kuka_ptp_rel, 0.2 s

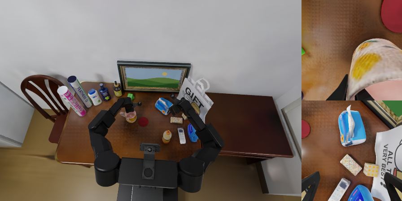R joints -47 35 41 -101 -49 1 88, 495 -176 269, 40 19 -90, 65 -75 14, 99. L joints 53 -26 -58 60 43 -45 -77, 524 199 97, 7 3 -100, -95 -31 -8, 9. Camera -87 -4 1350, 50 2 -87, 6 -100 1

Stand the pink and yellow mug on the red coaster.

R: PTP_REL {A1 -2.54, A2 -1.95, A3 1.31, A4 7.13, A5 -2.30, A6 3.88, A7 -1.52}
L: PTP_REL {A1 -1.85, A2 -0.31, A3 0.20, A4 4.34, A5 2.16, A6 11.55, A7 -3.11}
L: GRIP(0.0)
